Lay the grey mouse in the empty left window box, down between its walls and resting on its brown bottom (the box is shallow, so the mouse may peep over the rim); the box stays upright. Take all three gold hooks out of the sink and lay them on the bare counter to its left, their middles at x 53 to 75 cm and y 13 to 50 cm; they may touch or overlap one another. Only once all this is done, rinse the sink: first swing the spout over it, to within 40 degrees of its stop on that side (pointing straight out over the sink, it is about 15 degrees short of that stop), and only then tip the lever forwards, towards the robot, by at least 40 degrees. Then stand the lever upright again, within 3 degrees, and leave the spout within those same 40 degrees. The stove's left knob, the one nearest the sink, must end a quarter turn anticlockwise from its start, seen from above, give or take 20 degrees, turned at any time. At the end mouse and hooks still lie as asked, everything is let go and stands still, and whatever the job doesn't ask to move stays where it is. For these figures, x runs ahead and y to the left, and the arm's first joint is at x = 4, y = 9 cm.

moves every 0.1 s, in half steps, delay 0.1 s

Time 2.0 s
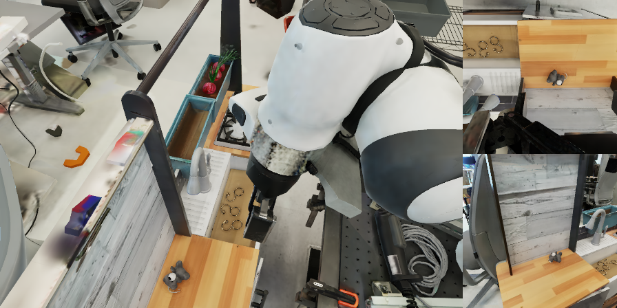C551 R510618312484599504477500403089e625499305

R467570507505508509500
R464574507505508509500
R458576506503508510500
R455584506505510512500
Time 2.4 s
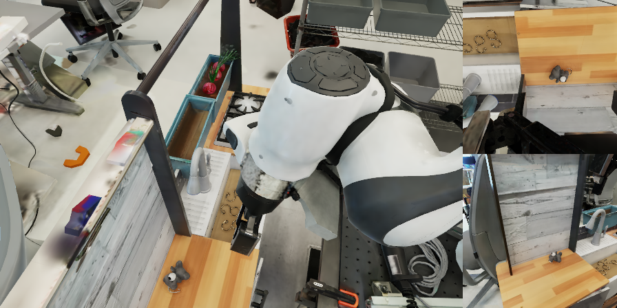C551 R505629312480598506474501403089e615501307

R461570506502508509500
R458574506502508509500
R451574510503508510500
R444582508505510512500
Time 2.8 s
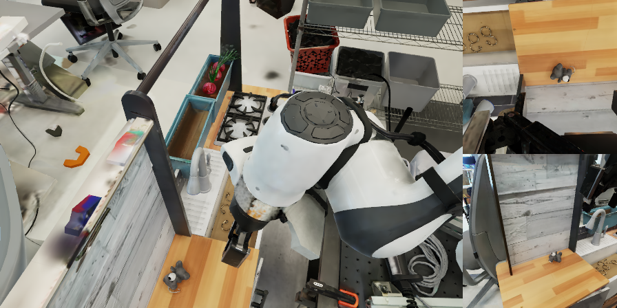C551 R502641312476597508470501404089e605505309

R453570503503508510500
R450576500502508509500
R448578499503508510500
R443584503505508512500
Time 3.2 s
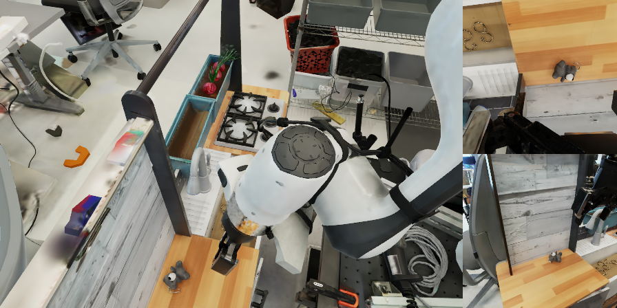C551 R497651312472596511466501406089e594511310

R450570502503506510500
R447574502503506510500
R443576503503506510500
R437582503506506511500
